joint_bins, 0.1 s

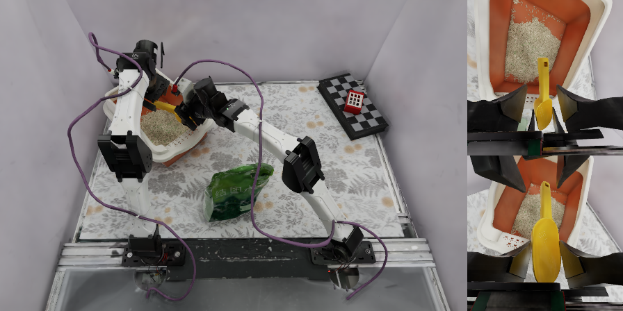R joints 47 140 135 -25 -9 -11, 436 200 185, 47 74 -49, 87 -48 11, 58. L joints -3 124 135 -78 -17 -64, 478 305 216, 39 27 -88, 86 -44 24, 63. Camera -178 34 940, 51 1 -86, -1 -100 -1

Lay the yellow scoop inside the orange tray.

128 128 127 129 127 128 49 128 128 128 128 128 128 174
